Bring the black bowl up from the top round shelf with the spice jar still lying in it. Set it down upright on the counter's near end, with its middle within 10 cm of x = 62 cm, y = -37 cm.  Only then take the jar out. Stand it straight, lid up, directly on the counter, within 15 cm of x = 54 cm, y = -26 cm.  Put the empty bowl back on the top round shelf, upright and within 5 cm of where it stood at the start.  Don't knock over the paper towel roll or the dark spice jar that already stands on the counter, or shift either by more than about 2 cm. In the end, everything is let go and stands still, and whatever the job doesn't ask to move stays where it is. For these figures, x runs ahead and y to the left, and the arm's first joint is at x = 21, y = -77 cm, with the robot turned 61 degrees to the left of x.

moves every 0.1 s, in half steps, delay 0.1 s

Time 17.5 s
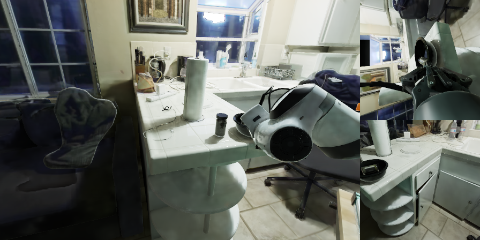C524 R571576396525534590491594467003e631464314

R478502517
R485502511
R491502506
hold
hold
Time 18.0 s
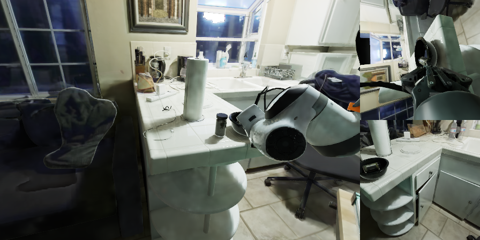C524 R568576398523534591491594467003e629464315

hold
R504498498
R504498498
R504498498
R504498498
R504498498
R504498498
R504498498
R504498498501500498540
R502498497501500498540
R502498497500500500540
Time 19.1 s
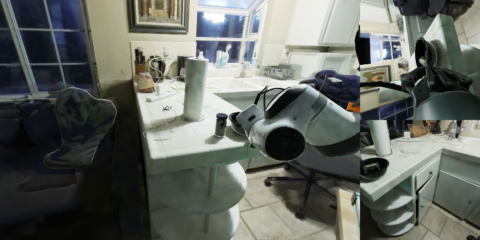C524 R568576398523534591491594467009e629464315

R502498497501500498540
R499490480493510507534
R495482465484522516526
R494472467475530524517
R489462475470534528508
